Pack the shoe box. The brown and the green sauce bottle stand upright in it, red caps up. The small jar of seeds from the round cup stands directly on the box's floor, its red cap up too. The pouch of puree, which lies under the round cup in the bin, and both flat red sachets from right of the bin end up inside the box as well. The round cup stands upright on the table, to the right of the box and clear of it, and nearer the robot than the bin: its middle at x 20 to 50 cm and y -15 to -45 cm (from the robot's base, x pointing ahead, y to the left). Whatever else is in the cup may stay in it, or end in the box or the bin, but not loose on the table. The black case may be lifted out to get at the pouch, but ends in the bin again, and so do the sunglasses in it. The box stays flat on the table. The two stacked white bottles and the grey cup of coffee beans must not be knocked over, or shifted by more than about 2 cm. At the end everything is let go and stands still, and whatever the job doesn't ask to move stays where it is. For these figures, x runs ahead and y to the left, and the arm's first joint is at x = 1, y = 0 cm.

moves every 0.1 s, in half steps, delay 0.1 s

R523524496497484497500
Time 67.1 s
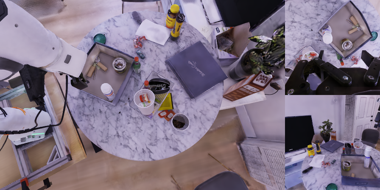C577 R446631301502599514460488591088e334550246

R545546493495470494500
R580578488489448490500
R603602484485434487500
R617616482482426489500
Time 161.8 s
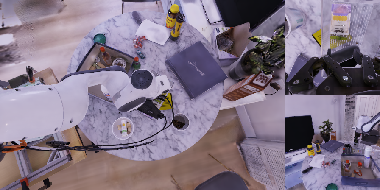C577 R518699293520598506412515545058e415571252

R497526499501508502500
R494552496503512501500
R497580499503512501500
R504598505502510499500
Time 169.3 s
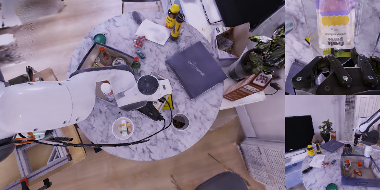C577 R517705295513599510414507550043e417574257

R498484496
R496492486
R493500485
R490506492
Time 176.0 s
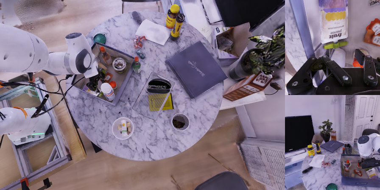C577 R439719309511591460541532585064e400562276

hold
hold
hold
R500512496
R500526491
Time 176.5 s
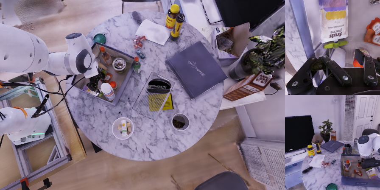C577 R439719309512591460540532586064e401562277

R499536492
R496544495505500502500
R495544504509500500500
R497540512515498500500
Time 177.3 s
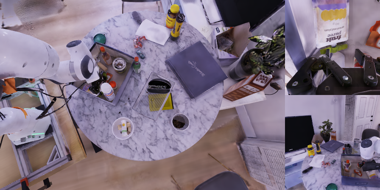C577 R441728308517592466539526588064e406566277

R488532521519498498500
R484532518518498501500
R484524514514498502500
R485516511511500504500
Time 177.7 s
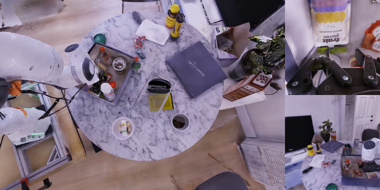C577 R441731310520594472538519591064e408568277

R487508510508500503500
R489504509508500503500
R491504509506500504500
R490504507506500504500
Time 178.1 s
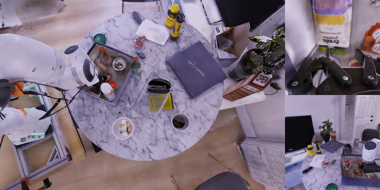C577 R440732311520594474538517591064e409568277

R491504504
R492504501
R493502499
R495500498
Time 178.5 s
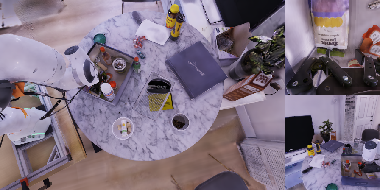C577 R439732311518595476538516591064e409569277

hold
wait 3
R500494491500502500500
R501490482
R501488478503504501492
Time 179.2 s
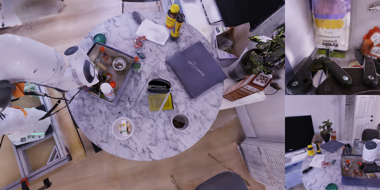C577 R439733311518595475538516591064e409569277

R501486473503504501492
R501492478503504501494
R501500482
R501502487
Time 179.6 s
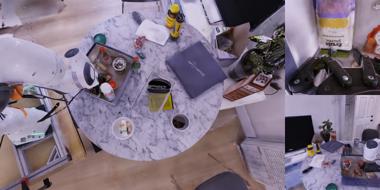C577 R438733309517596477539515591056e409568276

R501500487
R500500485498502501460
R500500485498502501460
R500500485498502501460
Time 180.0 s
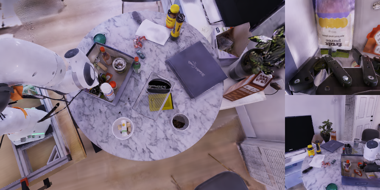C577 R439733309517596477539515591044e409568276

R501500487498502501460
R499500487498502501460
R499500487498502501460
R499500487498502501460
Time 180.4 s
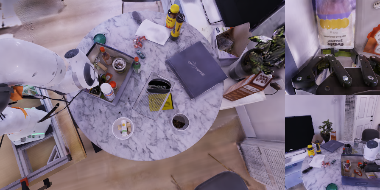C577 R439733309517596477539515591042e409568275

R500500489
R498500490
R498500490
R499500492
R497482497
R495466502
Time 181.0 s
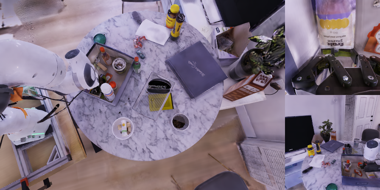C577 R439733308517596477540515591042e408568275

R490454511
R488446521
R486460526
R485478531498494496490
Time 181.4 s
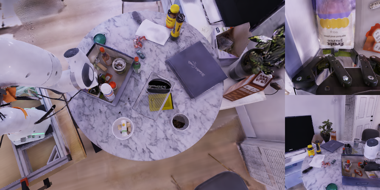C577 R437729309515596477541515590042e406566274

R492498526498494496490
R497512523
R502520523
R504526524
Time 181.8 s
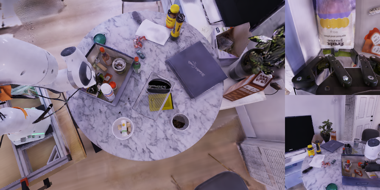C577 R435729309515596477539515591042e405565274

R506524524
R508520523
R507514521
R509512520
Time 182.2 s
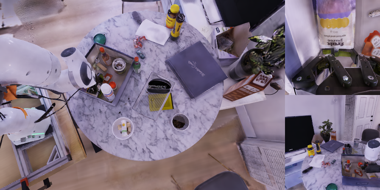C577 R435731309516596477539515591042e407566275

R509510520
R509508520
R509506520
R511502519
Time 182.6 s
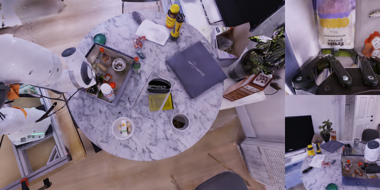C577 R435732310516596476539516591042e408567276

R508500514
R505498506
hold
hold
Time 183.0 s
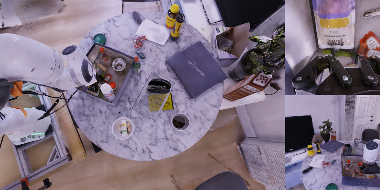C577 R436732312517596477539515591042e408568277

hold
hold
R499498498500500500514
R499498498500500500512
R499498498500500500512
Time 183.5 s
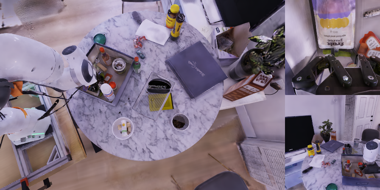C577 R436732312517596477539515591048e408568277

R499498498500500500506
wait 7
R496472502
R494444505
R505404515502496504500
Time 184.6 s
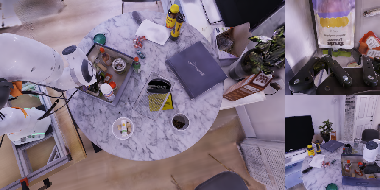C577 R436731313517596477540515590055e405566276

R517372523502490505500
R553368535504482509500
R583376539505474511500
R602392546507468515500
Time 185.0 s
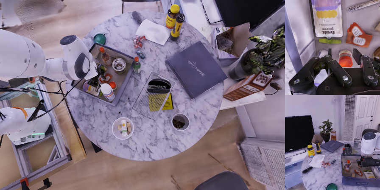C577 R443714319515597480535514593055e397559273

R613404556509466516500
R620414567510466517500
R622418572513466518500
R624424580514466520500
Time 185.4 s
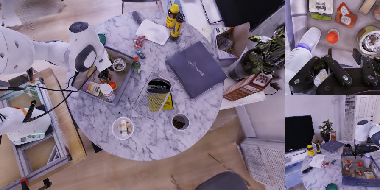C577 R461698326513598486519511597055e393557270

R625430586516466521500
R626438590517466523500
R627442592519466522500
R616454586519470522500e594568499
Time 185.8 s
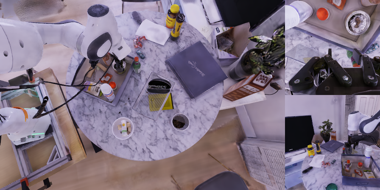C577 R479686336509599492502508600055e400560269

R603464578518472520500e590570505
R567482560513480518500
R536498545508488514500
R513508534508492512500
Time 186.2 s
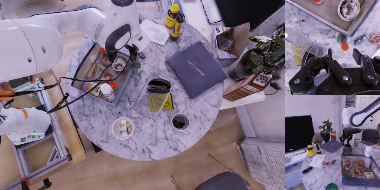C577 R492680342505600498492502600055e408566268

R503508525504494509500
R499506518504496509500
R498504516503496507500
R501502513502498505500
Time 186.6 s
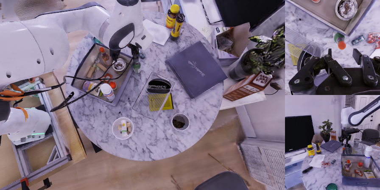C577 R492681344502600500491501600055e410568269

R501504508
R502504504
hold
hold
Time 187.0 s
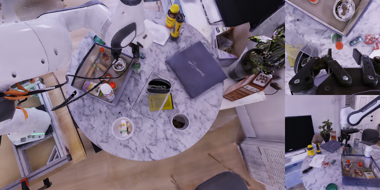C577 R492681346500600500490500600055e411569269

hold
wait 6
R501526497
R501554497
R502584499
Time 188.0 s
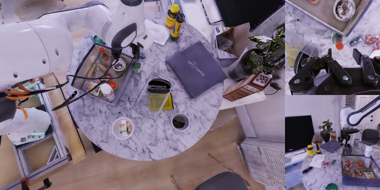C577 R492683345500600500490500600055e412570270

R505604502
R506596504
R507580506
R505548506
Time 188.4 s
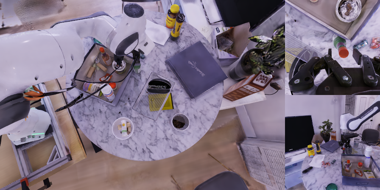C577 R492696344498600499489500599055e416574271

R506524508502502495500
R506508508501502493460
R508504507501502493460
R508504507501502493460
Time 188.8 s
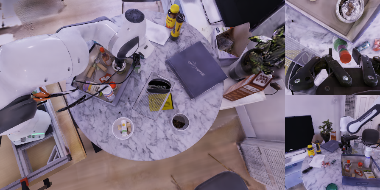C577 R492699344497600499489500599042e418576271

R508504507501502493460
R504504505502502495468
R502506504501502497475
R499506503502502499475
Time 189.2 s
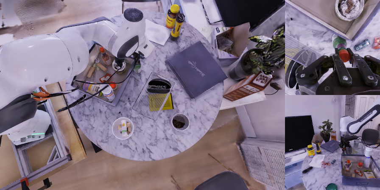C577 R493698345500600500490500599025e418576271

R498504501502500499475
R498504501
R496504500
R495504498
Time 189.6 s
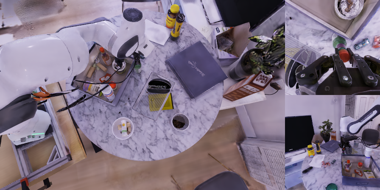C577 R493698345501600500490500599025e418576271

R495504498
R495480498
R495456498
R495446498
R497436497
R495442494
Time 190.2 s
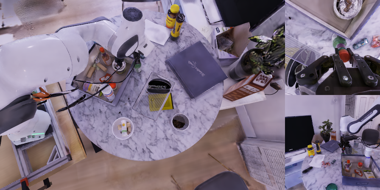C577 R494697346502600501490499599025e417576271

R493450490
R489460490
R488466488498500505490
R488468488496500506490
